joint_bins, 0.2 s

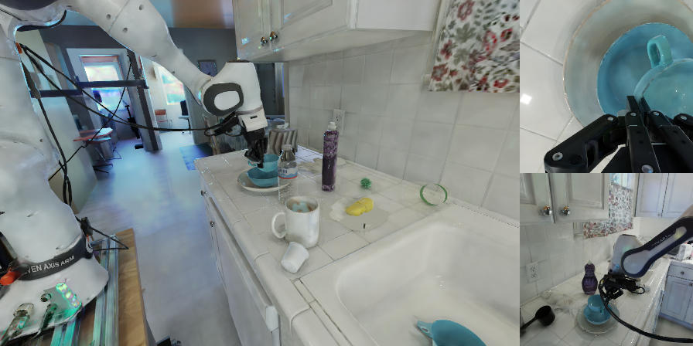R joints -4 7 6 -128 11 147 57, 592 42 100, 21 11 -97, 86 45 24, 4. Camera 217 -602 377, 46 80 -38, 85 -52 -7

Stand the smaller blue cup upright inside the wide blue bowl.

128 133 128 127 129 134 127 0
